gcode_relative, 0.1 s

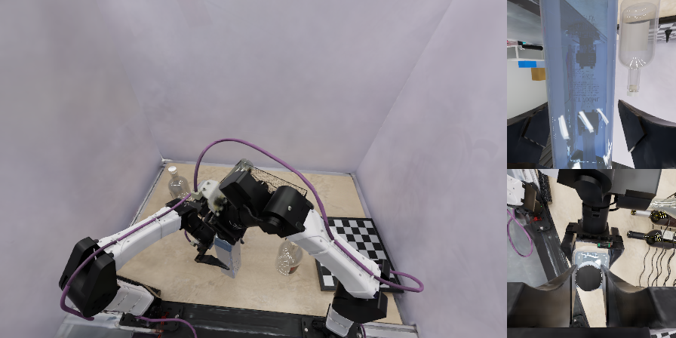R 164 61 357, 21 66 -72, 95 -31 0, 33. L 160 43 205, -31 -73 -60, 92 -39 -1, 87. Camera -94 -27 873, 70 3 -72, 8 -100 3

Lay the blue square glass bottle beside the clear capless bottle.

T1 G91 G1 X0.0 Y0.0 Z0.0 A0.0 B0.0 C0.0 S0.0
T2 G91 G1 X-0.2 Y-0.4 Z0.1 A0.0 B0.0 C0.0 S87.6
